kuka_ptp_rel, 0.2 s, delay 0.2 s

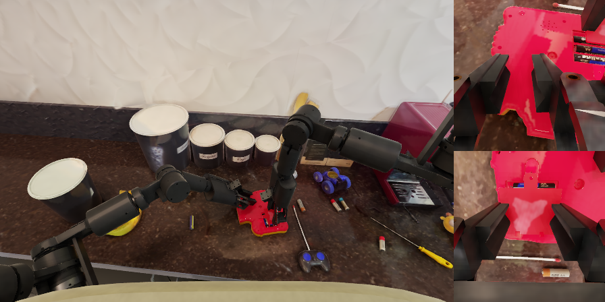R joints -14 86 10 -61 73 91 -43, 498 -155 67, 0 0 -100, 99 14 0, 41. L joints -120 -99 146 -71 -36 48 22, 574 -83 48, 24 -72 -65, -95 -31 0, 22. Torso joints 209. Base. Camera 115 1 710, 73 0 -68, 0 -100 0

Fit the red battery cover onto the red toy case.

R: PTP_REL {A1 -0.34, A2 0.19, A3 0.00, A4 0.33, A5 -0.24, A6 -0.35, A7 -0.11}
R: GRIP(36.7)
L: GRIP(21.0)
